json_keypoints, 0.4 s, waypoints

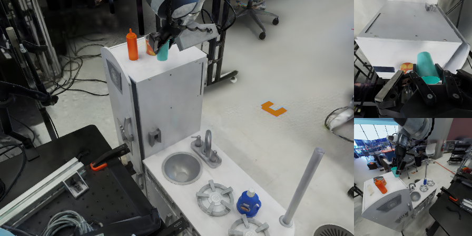R 603 369 462, -8 52 -85, -99 -13 1, 46. Camera 190 -365 924, 40 62 -67, 84 -54 0
{"arm": {"points": [612.8, 306.9, 564.3, 636.4, 373.6, 461.8, 570.5, 364.8, 462.4]}}

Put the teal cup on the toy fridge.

{"arm": {"points": [636.2, 333.6, 544.5, 640.8, 397.0, 441.9, 614.4, 393.4, 441.9]}}
